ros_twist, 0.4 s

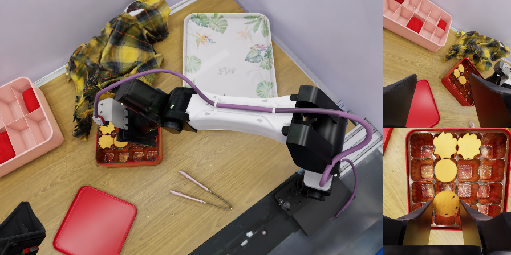R 391 19 96, 34 59 -73, 86 -51 -2, 41. L 306 280 290, 96 3 -27, 17 -85 50, 84. Camera 150 -5 752, 24 -16 -96, -58 -82 -1

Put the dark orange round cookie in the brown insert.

right_twist: {linear: {x: -0.001, y: 0.010, z: -0.032}, angular: {x: 0.00, y: 0.01, z: 0.00}}
right_gripper: {position: 0.031}
left_twist: {linear: {x: 0.000, y: 0.000, z: 0.000}, angular: {x: 0.00, y: 0.00, z: 0.00}}
left_gripper: {position: 0.084}
